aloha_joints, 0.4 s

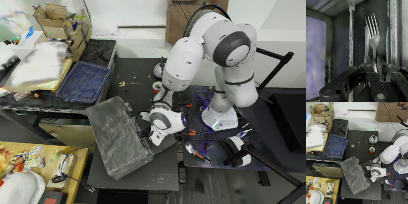R joints 14 21 6 -144 -150 146 54, 486 156 68, 74 1 -67, -63 -36 -69, 18. Camera 369 496 950, 2 -56 -83, -100 -3 0
[0.252, 0.360, 0.112, -2.509, -2.618, 2.540, 0.937, 0.20]

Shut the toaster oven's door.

[0.251, 0.318, 0.111, -2.539, -2.613, 2.551, 0.940, 0.19]
